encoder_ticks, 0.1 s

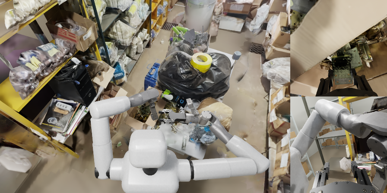R joints 97 86 -100 -126 101 0 51, 275 -62 345, -2 99 15, 99 4 -17, 48. L joints -131 4 130 -86 -28 -1 -63, 476 22 125, 30 10 -95, -40 92 -3, 40. Camera -159 11 1185, 56 2 -83, 1 -100 -1
3155,3022,912,614,3199,2043,2633,48,553,2091,3531,1074,1724,2032,1327,40

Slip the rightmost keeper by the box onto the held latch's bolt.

3155,3022,912,614,3199,2043,2633,48,568,2087,3538,1066,1729,2041,1343,0
